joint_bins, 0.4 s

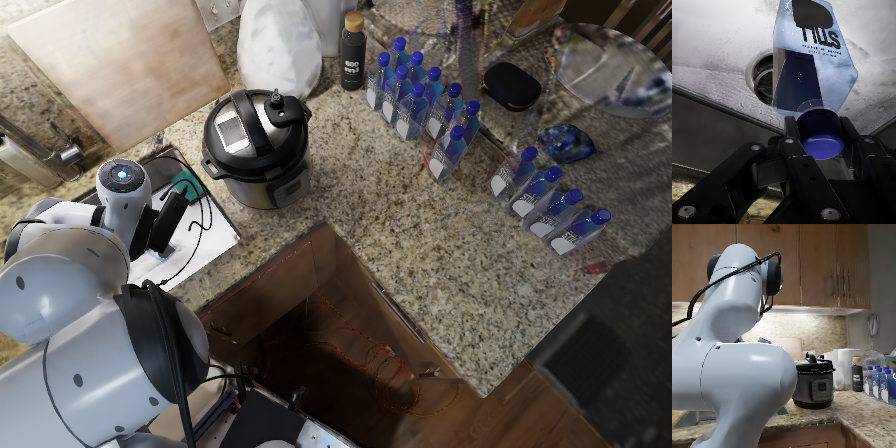R joints 46 24 13 -118 36 156 -73, 318 576 208, -10 42 -90, -99 -16 4, 32. Camera 235 -37 1068, 35 18 -92, 45 -89 0

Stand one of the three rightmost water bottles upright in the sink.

127 137 130 130 131 135 122 0
